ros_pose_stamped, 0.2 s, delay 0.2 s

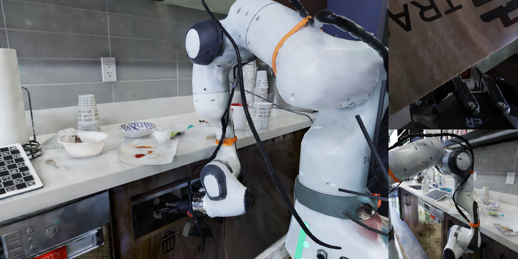R 571 1 -230, 88 35 -32, -15 85 51, 30. Camera -182 486 270, 74 -64 -23, -66 -75 0
pose: {position: {x: 0.5711, y: 0.0013, z: -0.2303}, orientation: {x: 0.078, y: 0.810, z: 0.263, w: 0.518}}
gripper: {position: 0.0303}

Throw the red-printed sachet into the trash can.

pose: {position: {x: 0.5894, y: -0.0039, z: -0.2233}, orientation: {x: 0.078, y: 0.798, z: 0.242, w: 0.546}}
gripper: {position: 0.0452}
